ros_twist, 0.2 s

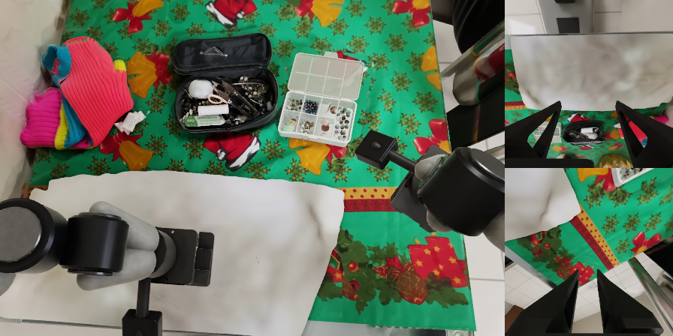R 418 -168 122, 5 -1 -100, 83 -56 4, 28. L 307 183 148, 4 1 -100, 1 100 1, 89. Camera 260 28 722, 31 8 -95, 7 -100 -6

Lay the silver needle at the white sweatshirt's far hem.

right_twist: {linear: {x: 0.122, y: 0.022, z: -0.059}, angular: {x: 0.04, y: 0.03, z: -0.70}}
right_gripper: {position: 0.028}
left_twist: {linear: {x: 0.000, y: 0.000, z: 0.000}, angular: {x: 0.00, y: 0.00, z: 0.00}}
left_gripper: {position: 0.089}
